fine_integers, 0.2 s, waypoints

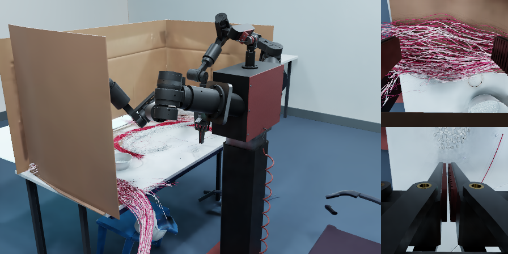R 314 -203 41, 2 3 -100, 100 8 2, 2. L 372 477 193, -1 3 -100, 100 2 -1, 86. Camera -817 1438 848, 56 -76 -34, -81 -59 0
31426,-20283,4098,-21283,-23035,-488,214,37175,47672,19266,-21794,-22263,-209,8560

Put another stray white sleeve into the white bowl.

32903,-16798,6382,-21348,-22706,-1753,0,37177,47686,19270,-21797,-22265,-207,8560
